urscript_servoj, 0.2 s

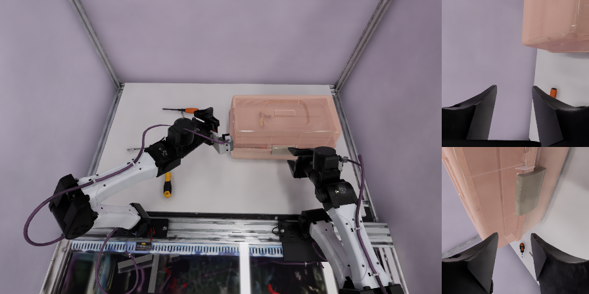R joints 10 30 33 -39 4 93, 224 -241 192, 81 6 -58, -58 -6 -82, 46. L joints -47 70 49 7 -6 72, 318 44 286, 75 -63 -22, -33 -6 -94, 51. Camera -205 -8 944, 52 2 -85, 3 -100 -1
servoj([0.1709, 0.5281, 0.5796, -0.6883, 0.0742, 1.6217]) # right
rq_move(128) # right
servoj([-0.8197, 1.2245, 0.8570, 0.1298, -0.1134, 1.2563]) # left
rq_move(114) # left

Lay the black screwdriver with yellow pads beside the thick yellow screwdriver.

rq_move(127) # right
servoj([-0.7664, 1.2926, 0.9316, -0.0396, -0.1294, 1.0097]) # left
rq_move(108) # left
